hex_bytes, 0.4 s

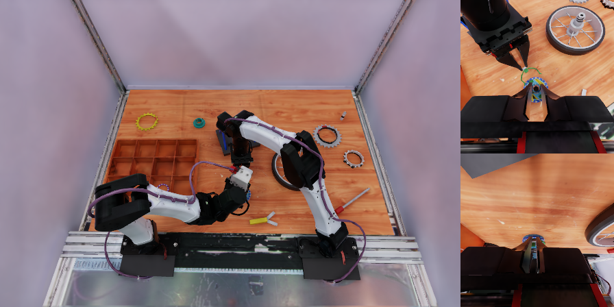R 26 894 450, 0 100 -8, 100 0 7, 11. L 28 872 374, 46 45 77, 86 1 -52, 22. Camera 936, -2 86 51, 100 2 0

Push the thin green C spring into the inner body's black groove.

7FA80A803800800808FFF800800800800800800FFF
